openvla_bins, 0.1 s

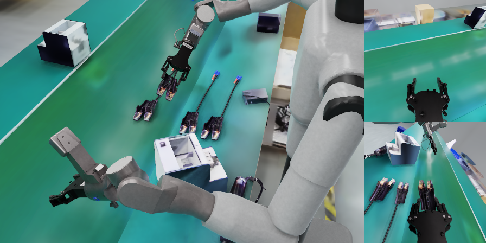R -37 -148 1209, -42 88 -23, -89 -45 -7, 50. L -287 164 867, -69 15 71, 54 -54 64, 70. Camera 797, 0 -76 -64

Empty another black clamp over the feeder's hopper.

127 133 137 124 139 119 33 128 128 128 128 128 128 255
